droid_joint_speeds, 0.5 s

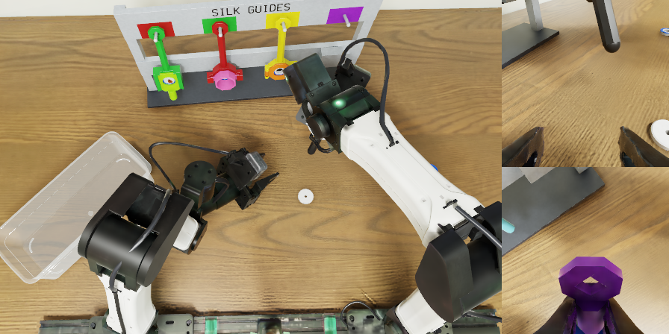R joints 28 102 84 -51 25 53, 398 -126 166, 47 -24 -85, -52 -85 -5, 17. L joints -26 114 26 70 30 9, 326 -3 64, 51 -81 -29, -84 -54 0, 45. Camera 43 39 904, 32 -1 -95, -2 -100 0

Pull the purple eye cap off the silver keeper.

[0.01, 0.34, 0.35, -0.50, -0.26, 0.68, 1.00, -0.02, 0.04, 0.02, 0.05, -0.04, -0.02, 0.54]
